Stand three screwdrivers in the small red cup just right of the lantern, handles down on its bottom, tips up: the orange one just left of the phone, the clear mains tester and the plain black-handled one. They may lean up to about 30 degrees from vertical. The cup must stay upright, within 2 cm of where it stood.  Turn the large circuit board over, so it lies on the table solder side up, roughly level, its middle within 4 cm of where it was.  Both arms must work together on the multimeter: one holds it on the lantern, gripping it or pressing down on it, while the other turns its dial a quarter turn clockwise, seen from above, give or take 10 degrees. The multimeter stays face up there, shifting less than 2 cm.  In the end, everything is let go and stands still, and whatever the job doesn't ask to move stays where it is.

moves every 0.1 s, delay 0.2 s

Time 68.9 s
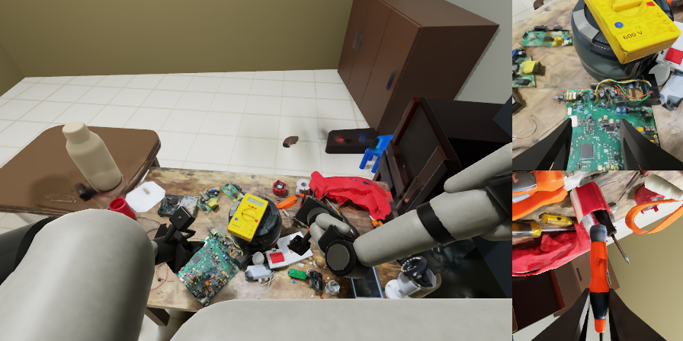C546 R540650357513559579412471537015e580556297 L460654334553562558570507429040e408562251

R496497514500488485490e496494502
R498505514501496495490e505510497
R503510511
R507512501
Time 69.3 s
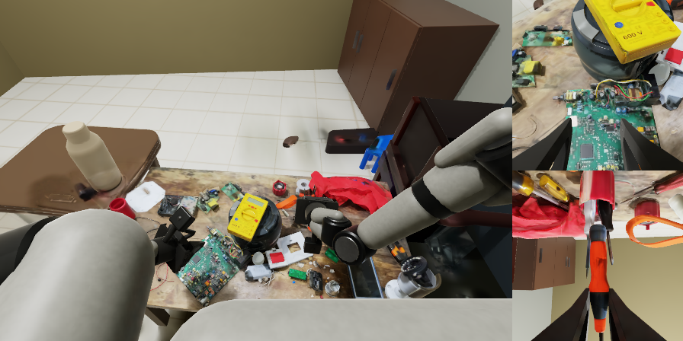C546 R538648362511557582401500513015e575548301 L460654334553562558570507429040e408562251

R502507503
R500504507e506509497
R499505508e507511496
R501507505
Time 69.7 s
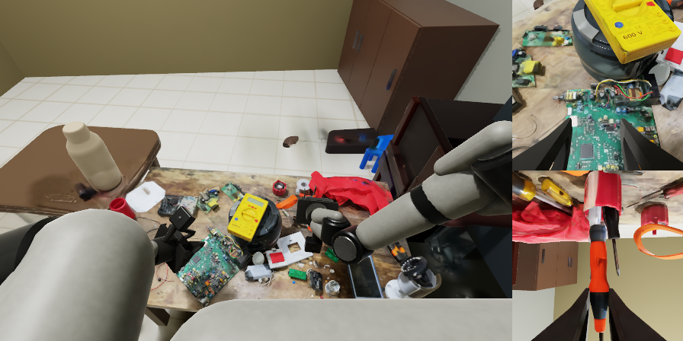C546 R540652364512557581401501514015e576552300 L460654334553562558570507429040e408562251

R505508503
R503505506
R499502506
R499501503
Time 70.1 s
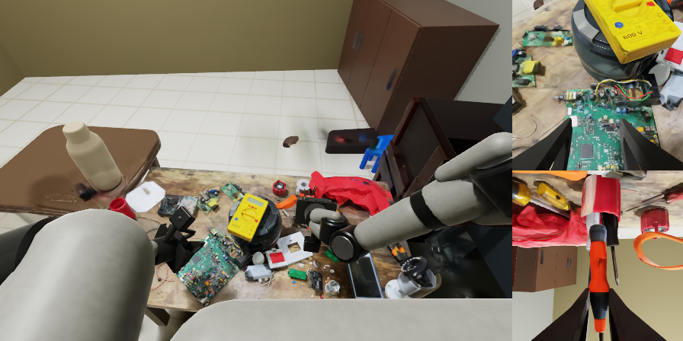C546 R540655365513557581401501515015e577556299 L460654334553562558570507429040e408562251

R497499501
R497498502
R498498503
R498498503
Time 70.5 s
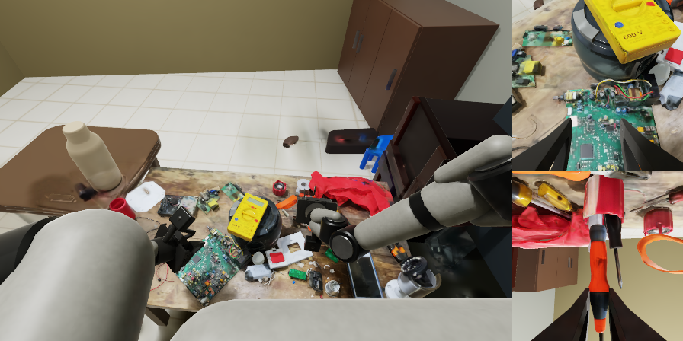C546 R541656366513557581401501515015e577557299 L460654334553562558570507429040e408562251

R498498502
R499499502
hold
hold
hold
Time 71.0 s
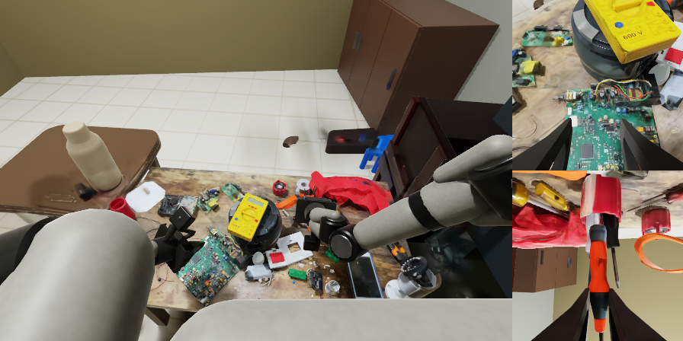C546 R540656366512557581401501514015e577557299 L460654334553562558570507429040e408562251

hold
R501502512
R502504523500501501490
R503506528
R502511523
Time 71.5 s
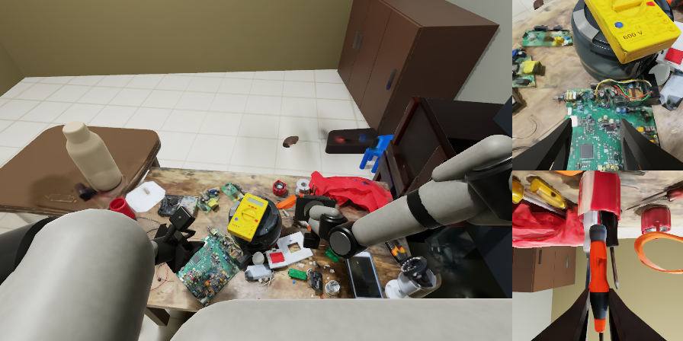C546 R540656370512556582401501514015e576558299 L460654334553562558570507429040e408562251

R500520510
R499524500
R498519494
R498518493
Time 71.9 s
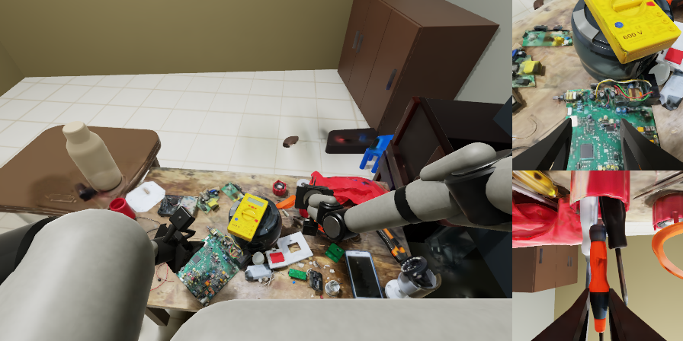C546 R542659379513556582401500516015e572562299 L460654334553562558570507429040e408562251

R498515498
R499514499
R498511496
R498509496
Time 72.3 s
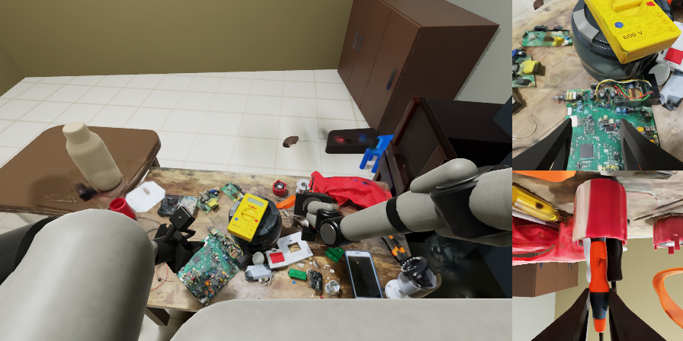C546 R542666378513556582401500516015e569567298 L460654334553562558570507429040e408562251

R499507499
R499509498
R498510497
R498509497
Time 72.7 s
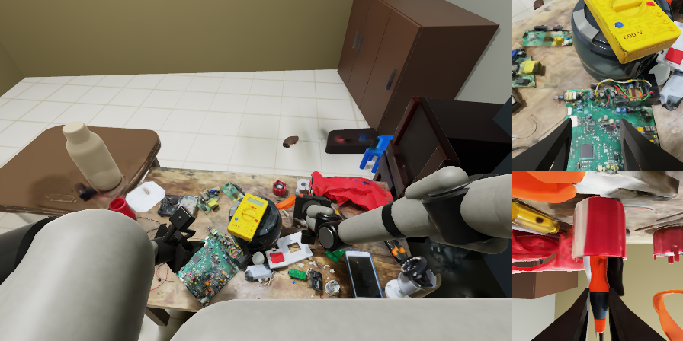C546 R542669377513556581401500516015e567570298 L460654334553562558570507429040e408562251

R498508497
R499506498
R499504498
R499501498
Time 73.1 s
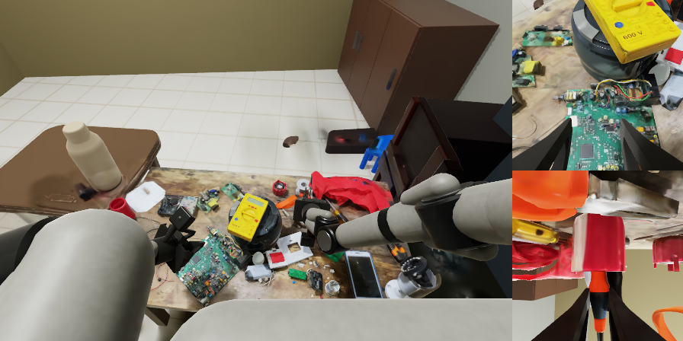C546 R542672377513557581401500516015e566573297 L460654334553562558570507429040e408562251

R499501498
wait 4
R499500499500500501514
R499500500500500501510
R500500500500500501508
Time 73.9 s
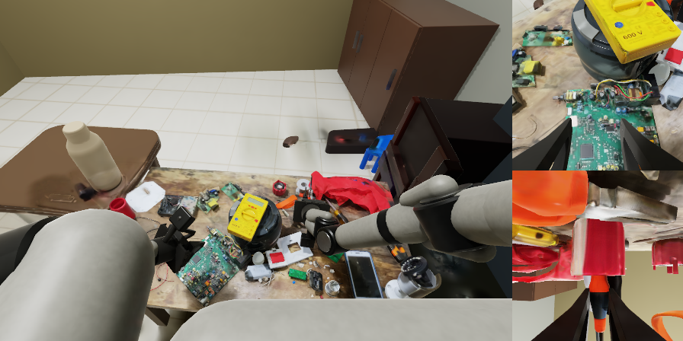C546 R541672377513557581401500515015e565573297 L460654334553562558570507429040e408562251

hold
hold
hold
R499490489
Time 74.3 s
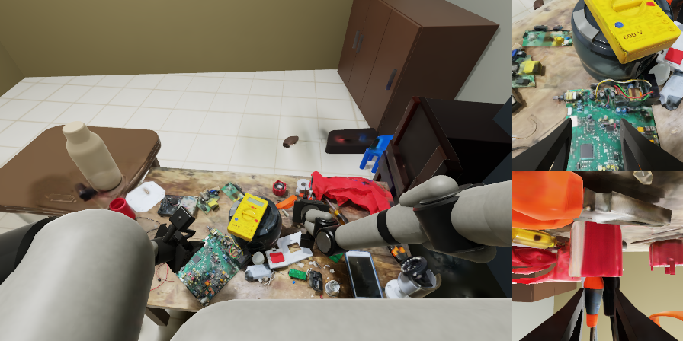C546 R541672376512557581401499515024e566573297 L460654334553562558570507429040e408562251

R497481477
R500484482
R504484486500502501500
R502485478499503504500
R496487468497501506500
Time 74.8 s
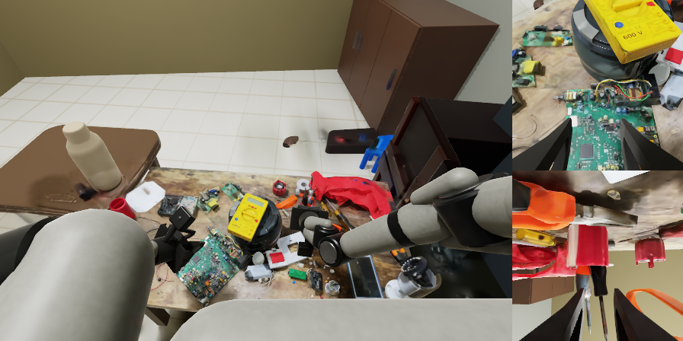C546 R538668368510558581401497514024e572569297 L460654334553562558570507429040e408562251

R497491468496502507500
R499493467495502508500
R498493467495502509500
R500495478497501505500
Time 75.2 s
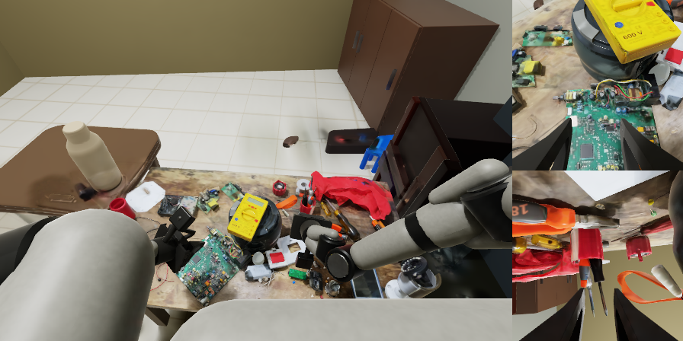C546 R535664355505563578402488516024e578564296 L460654334553562558570507429040e408562251

R499496479497502505500
R497494474497502508500e517499490
R494494464495501510500e521500487
R499497476497501506500
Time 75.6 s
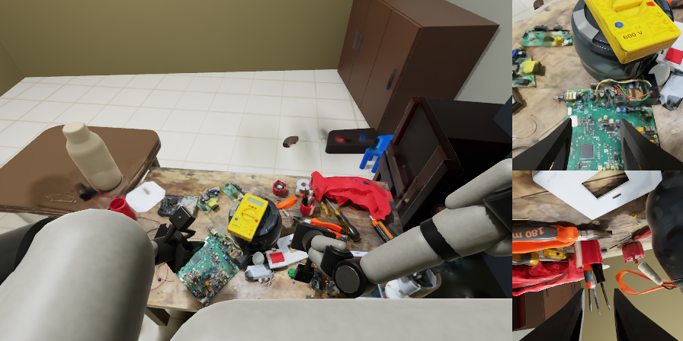C546 R533662345500567574404480519024e583562294 L460654334553562558570507429040e408562251

R496498477496502506522
R491496472496501509522
R487497463494501512513
R496501474495501506500
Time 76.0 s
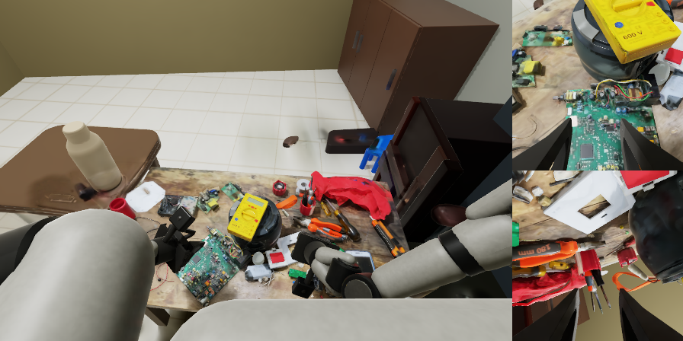C546 R531660335493570571407470521038e588562291 L460654334553562558570507429040e408562251

R493502478495502507500
R484500475494502511500e510511487
R482500474494502512500e510512486
R478503477493501512500
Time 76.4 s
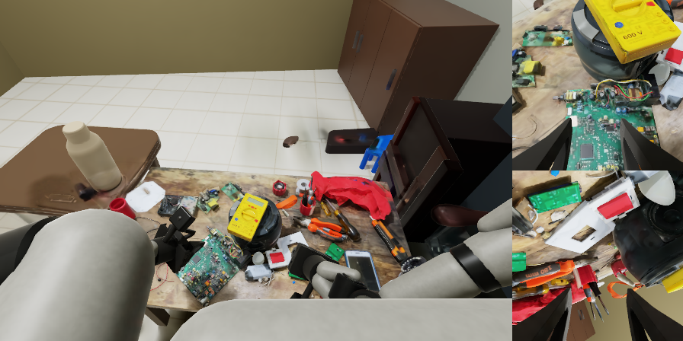C546 R526659324485573566412460525044e592563287 L460654334553562558570507429040e408562251

R473504481492502513500
R477502486494501511500
R474505487493501511500
R468506491492501513500
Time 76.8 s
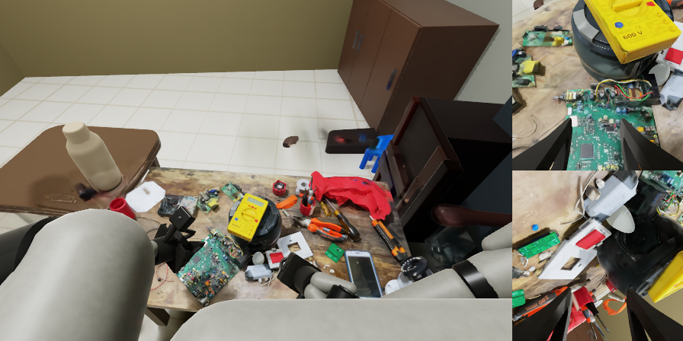C546 R518660318475575561420448530044e594568283 L460654334553562558570507429040e408562251

R471504494494501511500
R470505490494501511500
R471507491493501511500
R471506493494501511500
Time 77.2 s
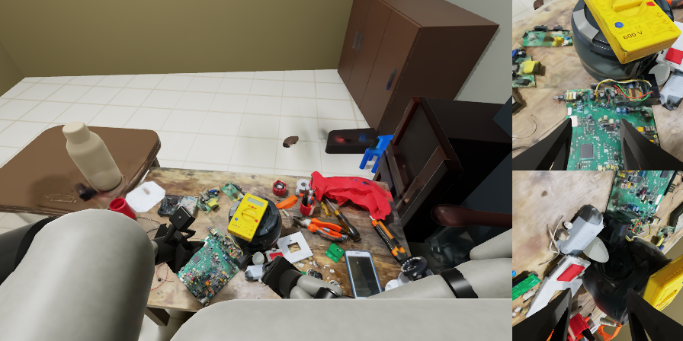C546 R506661314462574555431438537044e592575281 L460654334553562558570507429040e408562251

R482503495496500506500
R486504495496500505500
R485503496497500505500
R485503496497500506500
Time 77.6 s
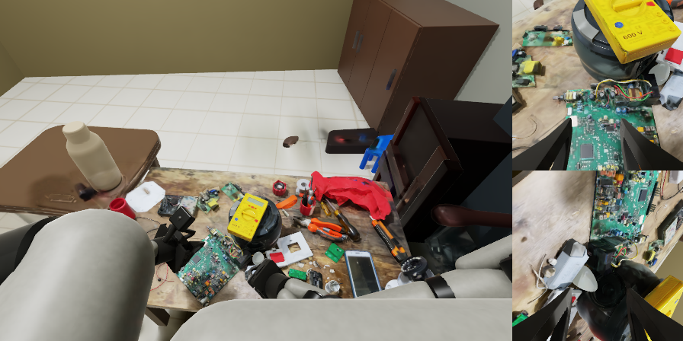C546 R497662312455573551439433541044e590580279 L460654334553562558570507429040e408562251

R486502494497500505500
R490502497497501504500
R493501498
R497501499492510508500 L500500500492491492500
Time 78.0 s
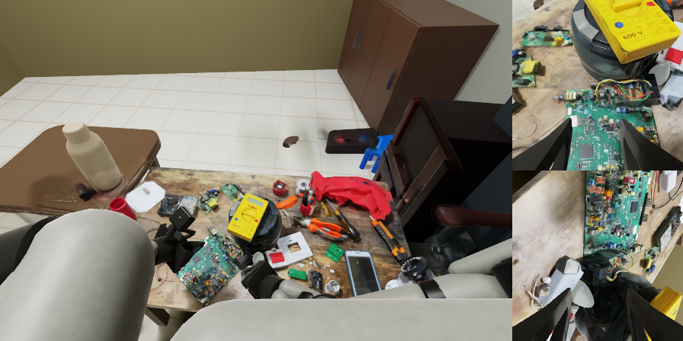C546 R492663311450571549444430544044e588583278 L460654334553562558570507429040e408562251

R499501499484520514500 L500500500485482483500
R499501495477529520500 L501500499478475476500
R499503492473533523500 L502499499475472472500
R500504491472535524500 L502498500475471470500
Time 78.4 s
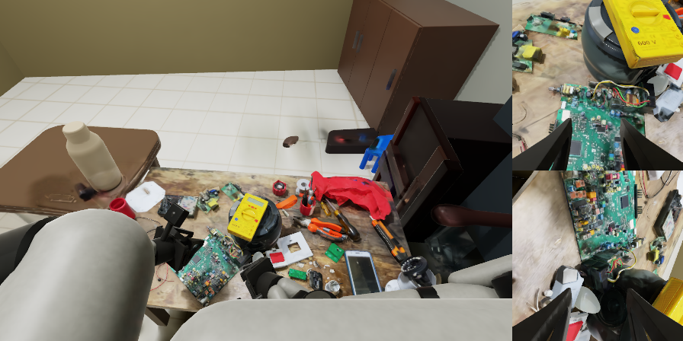C546 R491663313449571549465431563044e588588273 L459654334552562559581485444040e408561251

R500504491472535524500 L501498500474471471500
R500504491472535524500 L501500499473470471500
R499504491472535524500 L500499501474470471500
R497503491475531521500 L498500500477474475500
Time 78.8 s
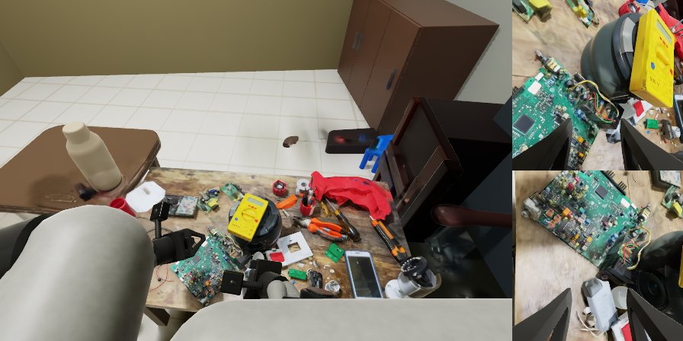C546 R491663313448571548525459588044e587598257 L460654334553561559578437495040e408561252

R494500491478527519500e471520451 L500501499480477479500
R494496494488515511500e479512465 L501501500488487488500
R495494494495504505500 L502501501495495494500
R495493495 L501500502497498497500
